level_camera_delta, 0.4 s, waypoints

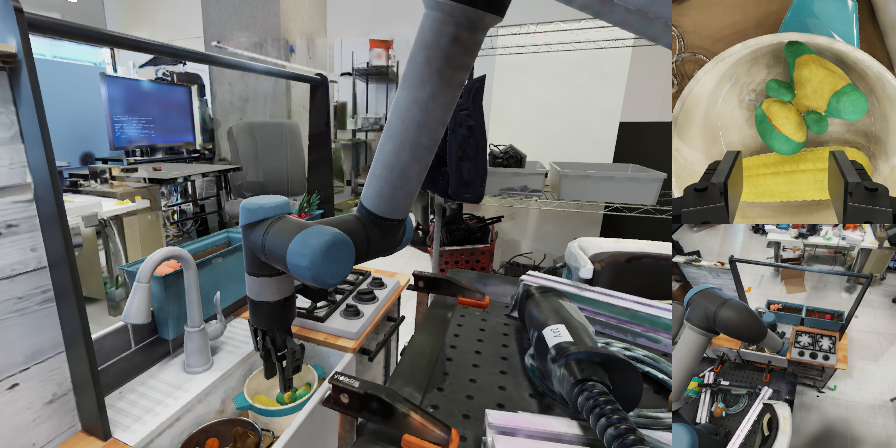R -98 408 570, 2 100 3, 65 0 -76, 41. Camera 502, 0 25 97, 100 0 0

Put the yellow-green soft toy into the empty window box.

R510505503515545485499
